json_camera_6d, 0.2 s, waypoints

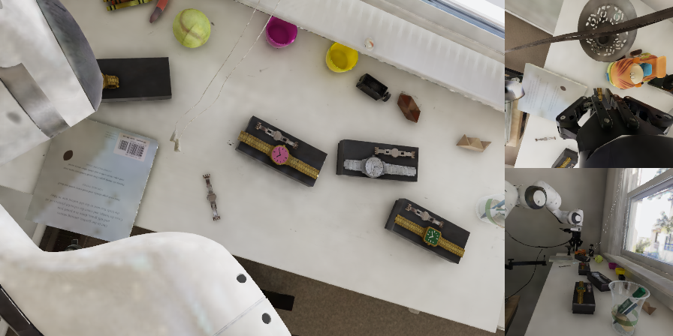R -304 -127 599, -25 8 96, -13 -99 5, 25. Camera 709, 21 -7 -98
{"arm": {"position": [-0.304, -0.127, 0.599], "rotation": [-0.959, 0.111, -0.261, -0.128, -0.991, 0.048], "gripper": 0.025}}

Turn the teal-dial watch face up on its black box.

{"arm": {"position": [-0.307, -0.130, 0.613], "rotation": [-0.973, 0.080, -0.215, -0.094, -0.994, 0.057], "gripper": 0.025}}
